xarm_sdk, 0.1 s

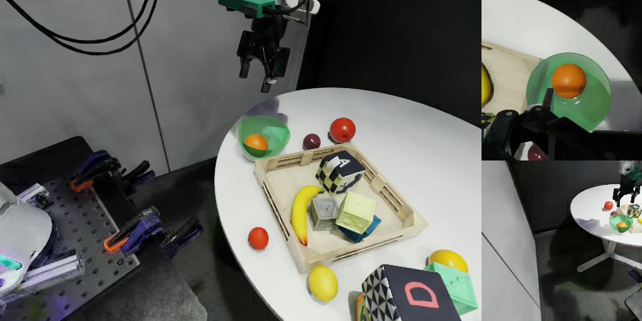R 553 -31 214, -25 0 -97, 17 98 -5, 88. Camera 152 -399 500, 50 49 -71, 73 -68 5
arm.set_servo_cartesian([552.6, -30.9, 213.7, -177.3, -14.4, 169.4])
arm.set_gripper_position(850)

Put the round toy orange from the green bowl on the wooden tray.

arm.set_servo_cartesian([575.1, -49.1, 173.3, -179.9, -15.3, 170.1])
